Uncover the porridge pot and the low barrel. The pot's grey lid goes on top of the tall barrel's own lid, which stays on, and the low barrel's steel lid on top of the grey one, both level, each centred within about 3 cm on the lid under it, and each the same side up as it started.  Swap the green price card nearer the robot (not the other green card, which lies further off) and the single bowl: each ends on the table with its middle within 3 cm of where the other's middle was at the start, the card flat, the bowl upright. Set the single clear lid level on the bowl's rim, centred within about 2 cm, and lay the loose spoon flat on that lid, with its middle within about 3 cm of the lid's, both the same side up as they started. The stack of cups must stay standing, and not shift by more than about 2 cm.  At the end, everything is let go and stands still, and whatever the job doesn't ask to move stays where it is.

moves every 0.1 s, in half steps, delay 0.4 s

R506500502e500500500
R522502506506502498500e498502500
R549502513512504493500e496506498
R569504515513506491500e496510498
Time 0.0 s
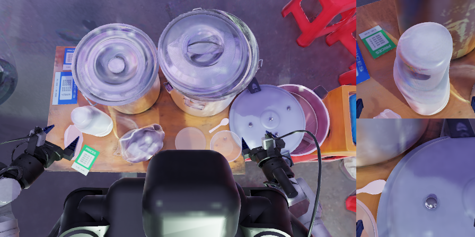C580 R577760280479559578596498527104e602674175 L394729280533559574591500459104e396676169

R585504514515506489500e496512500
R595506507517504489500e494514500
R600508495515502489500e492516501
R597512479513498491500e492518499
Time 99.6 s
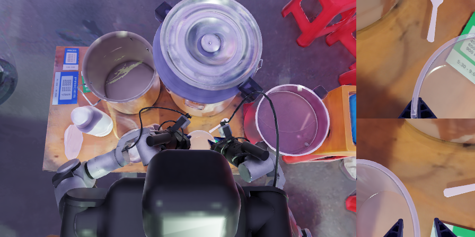C580 R533770276455577544587528541030e586706186 L512771279560577523567468433003e412717236

R513452487
R517440487
R517442487
R509464491
R504488498
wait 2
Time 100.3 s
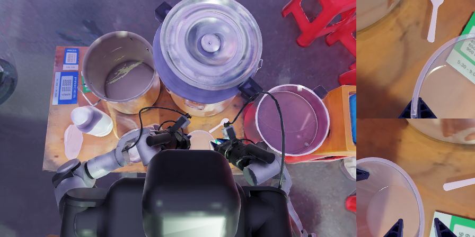C580 R535762274454577544587528541030e588703185 L511771279560577523567468433003e412717236

hold
R510500499e502496498
R538506497496506500500e503488490
R578510495494514498500e504478478
R612508492494520498500e506466468
R636498491496524498500e507458463
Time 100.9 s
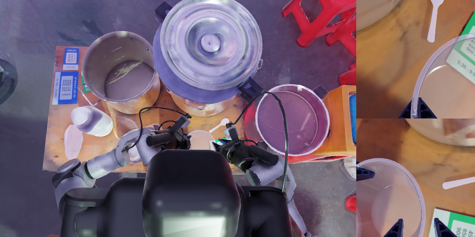C580 R536759273454577544587528541030e590701183 L511771279560577523567468433003e412717236

R650486492498526498500e507454461
R648472492502526498500e506452466
R638462492506524496500e504454468
R610462492506520496500e500462474
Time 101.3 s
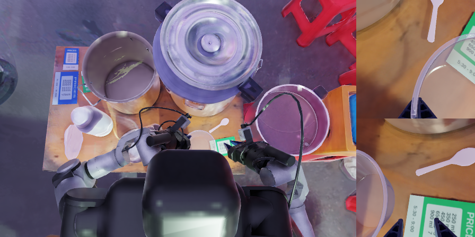C580 R552760272458578545590530531030e590696178 L511771279560577523567468433003e412717236

R570472495504512496500e501476484
R530488498e500490494
R508498499
hold
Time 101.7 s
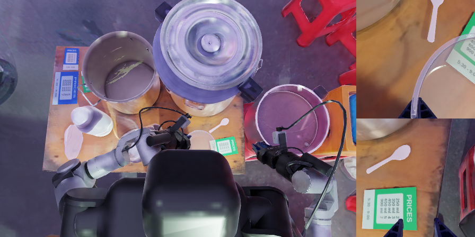C580 R579754270466578553594529517030e591687172 L511771279560577523567468433003e412717236

hold
hold
L496500496498498498498e498500494
L485500489492496497498e491502479
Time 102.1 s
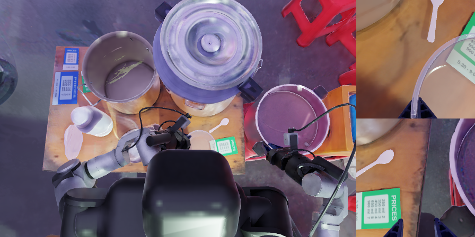C580 R585751270470578555595528514030e592685170 L511771279560577523567468433003e412717236

L471500480483494493498e485502459
L456498475479490489498e478502439
L442494470475486486498e471496422
L429488463475486484498e468490408
L421480463477484482498e467482400
L415474462481482481498e469472394
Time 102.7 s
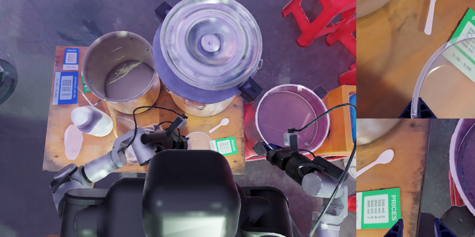C580 R585751269470578555595528514030e592685170 L508771276562576519567460437003e410717230

L411468462485482483498e471464396
L411464462489484485498e475456399
L415462466495486488498e480452409
L424462467497488490498e485450421
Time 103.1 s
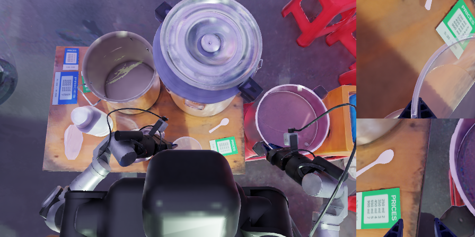C580 R585751269470578555595528514030e592685170 L495767269571570513566442452003e404714212

L438466470497492492498e488454437
L452474477500494496498e491464455
L471484486e496476472
L487494493e499490488
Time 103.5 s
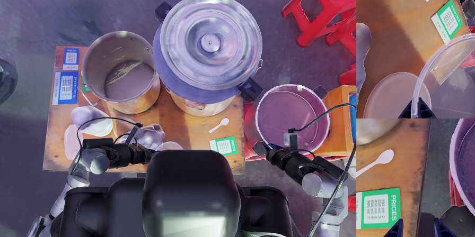C580 R585751269470578555595528514030e592685170 L478759261577562516563432461003e399706194

L496500498
hold
hold
hold
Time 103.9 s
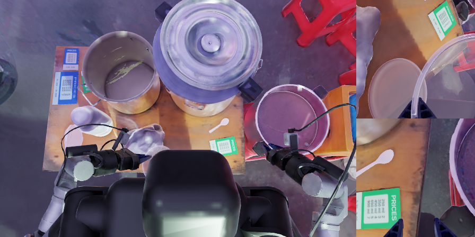C580 R585751269470578555595528514030e592685170 L470754257578560519562430464003e397700185

L473514488494498504498e493488492
L407542460485496513498e476456478
L333560429476492524498e461420465
L294554414472488528498e457400465
L310528419476490524498e464404474
L370508445485492517498e477432488
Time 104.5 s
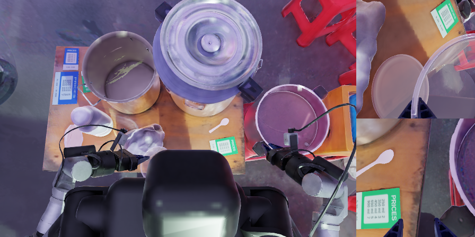C580 R585751269470578555595528514030e592685170 L466756255577562517563431465003e396696184

L444502478493496509498e492470495
L488500495
hold
hold
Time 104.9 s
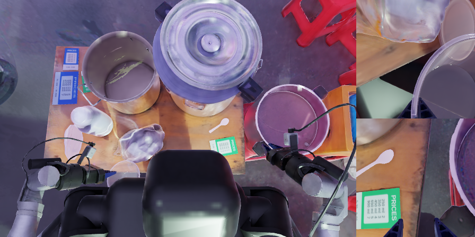C580 R585751269470578555595528514030e592685170 L430764240565575510575438480003e389681179

hold
L477508518506492504498e508504493
L420526556523472514498e523516478
L343540583538450529498e542526463
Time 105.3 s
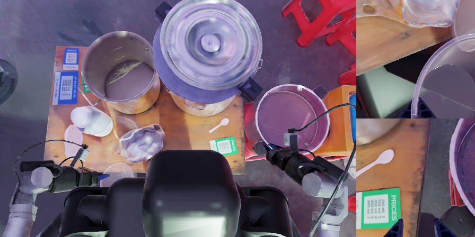C580 R585751269470578555595528514030e592685170 L426764238563577509577439482003e388678178

L288542565539438539498e553530458
L285532523531442540498e552526464
L347518493518460529498e536516475
L435508488507482512498e517506489
L486502497
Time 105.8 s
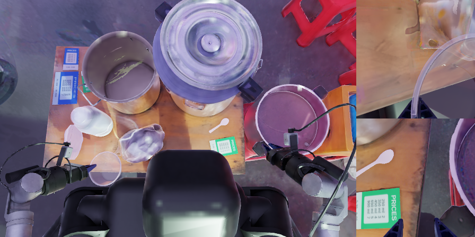C580 R585751269470578555595528514030e592685170 L399770252541580543590457494003e394681173

hold
hold
hold
hold
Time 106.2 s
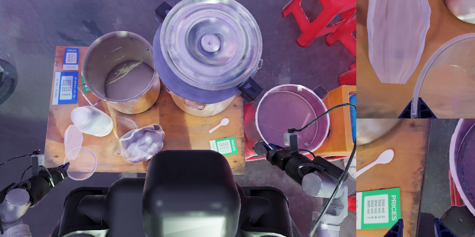C580 R585751269470578555595528514030e592685170 L380773251523580555595468508003e400684169

L502512504e498506506
L503534512498502500498e491518519
L507540514e490522523
L505522510e495514514
L502506500
hold
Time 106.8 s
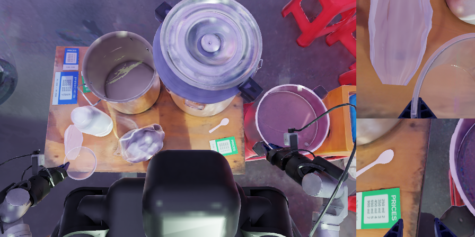C580 R585751269470578555595528514030e592685170 L379774252522580555595468508003e399685170

hold
hold
L500502500498500500530
L500502500498500500530
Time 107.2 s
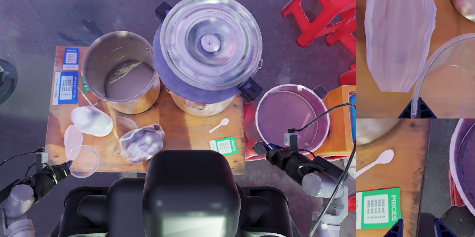C580 R585751269470578555595528514030e592685170 L380778254523581554595468507003e398687172

L502500500498500500521
hold
hold
hold
hold
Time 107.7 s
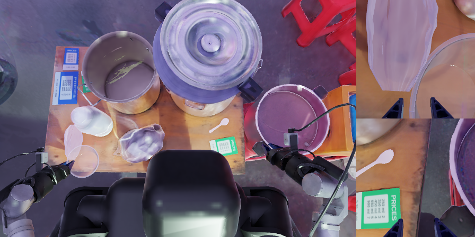C580 R585751269470578555595528514030e592685170 L380778253523581554595469508029e398687172

hold
hold
L497472492
L493442484
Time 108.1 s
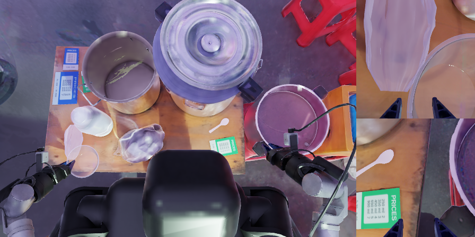C580 R585751269470578555595528514030e592685170 L380778253523581553595468508031e398687172

L489426483
L489428483
L493458490
L496486496
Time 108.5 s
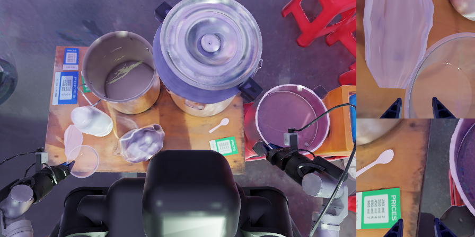C580 R585751269470578555595528514030e592685170 L380773252523581553594468508031e398684171

hold
hold
hold
hold
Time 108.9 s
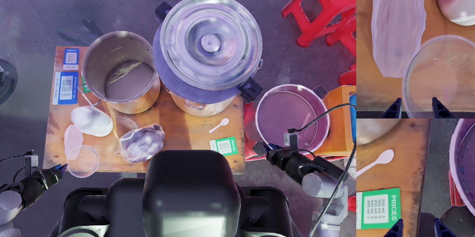C580 R585751269470578555595528514030e592685170 L378764250523582553595469508031e398677167

L504498498500498496500e500498498
L515496489497488488500e500488494
L529494478490476477500e499472490
L544492467484466467500e499460488
L551488460479458459500e499450486
L557488454477452453500e499444486
L557486450473448454500e501440488
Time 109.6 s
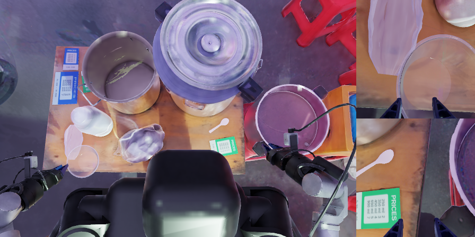C580 R585751269470578555595528514030e592685170 L381763248525581554592463515031e398675166

L555486450471448454500e501442490
L551486454471450458500e502446494
L541488461473456464500e502452498
L534490470480466473500e502462500
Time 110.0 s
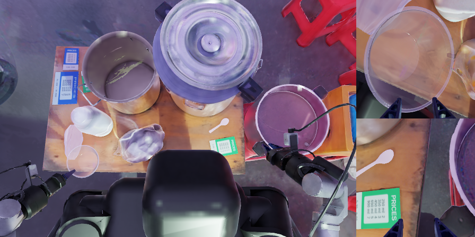C580 R585751269470578555595528514030e592685170 L391760241532580551566442548031e398666164

L519496481487478485500e502478500
L509498489493492492500e500492500
hold
hold
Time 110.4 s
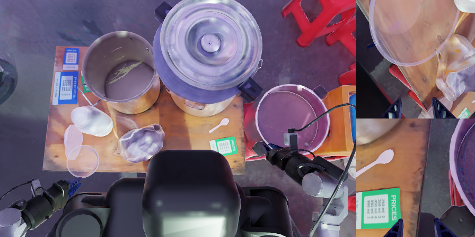C580 R585751269470578555595528514030e592685170 L400757233538579548527441576031e398656163

hold
hold
L500504500500498498500e500504500
L500510498498492494500e500512500
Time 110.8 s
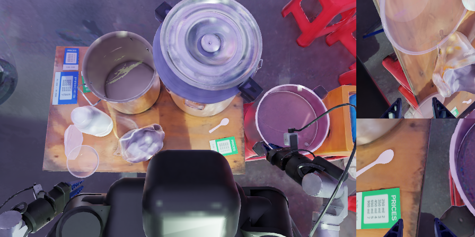C580 R585751269470578555595528514030e592685170 L402756231539579547519443580031e399653163

L504518494493484486500e502522498
L507526491489476479500e502532498
L511534491486472473500e500544500
L517542489484468467500e500552504
L525548490479462459500e502562506
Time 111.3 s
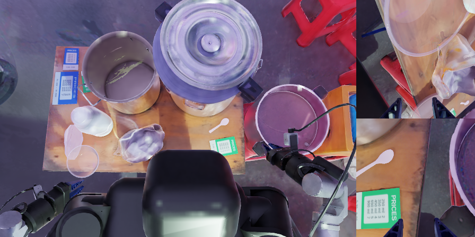C580 R585751269470578555595528514030e592685170 L402758231540579548514444581031e398655163

L535554490475460454500e503568512
L546556493472460450500e503574518
L558558494468462444500e506578524
L568556499466464440500e506582530
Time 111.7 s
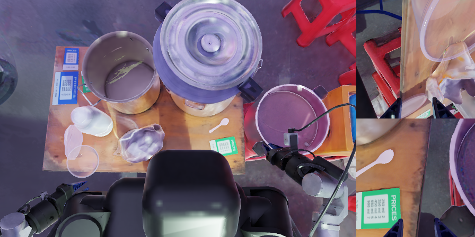C580 R585751269470578555595528514030e592685170 L405765229546575548484454587031e399664163

L576554503462466438500e509582537
L586550504458470437500e511582543
L591542506456474437500e512580551
L593534508454480437500e514576557
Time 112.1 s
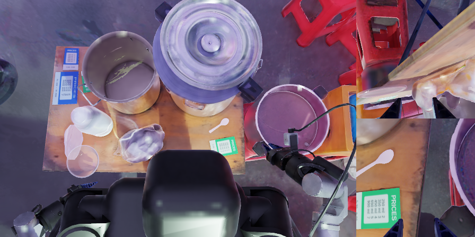C580 R585751269470578555595528514030e592685170 L415776227559565548447487584031e399679167

L593528508452486439500e516574563
L589520510452492443500e519568567
L585514508452496449500e519560567
L577508509453500453500e519552567
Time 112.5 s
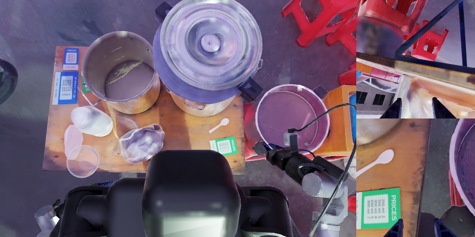C580 R585751269470578555595528514030e592685170 L432785228576549544436539566031e401695176

L569502507453504457500e521546567
L557500508455506463500e521540565
L549498507462508471500e520532559
L540496505466510476500e518524553
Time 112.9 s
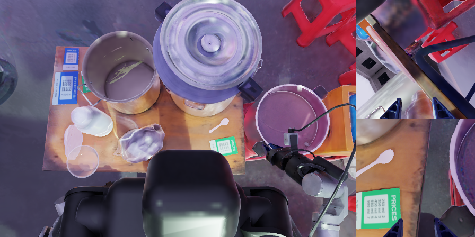C580 R585751269470578555595528514030e592685170 L450788230589529535457581541031e405708189

L532494504471510480500e517520545
L524494502475508486500e515514537
L516496503481506489500e510510525
L508498499492504495500e507506520
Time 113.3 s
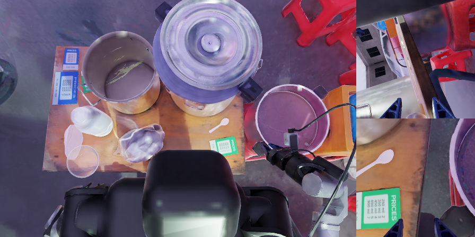C580 R585751269470578555595528514030e592685170 L461788231596515525481597514031e409715201

L504500502e505504508
L502502498
hold
hold
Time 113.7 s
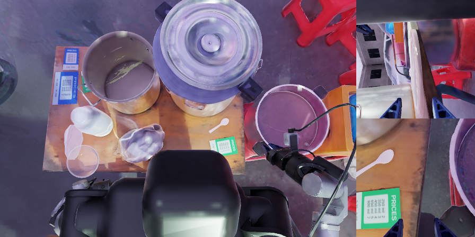C580 R585751269470578555595528514030e592685170 L465786232598509518491600500031e411718208

hold
hold
L526502502e505500490
L569506511e512502473
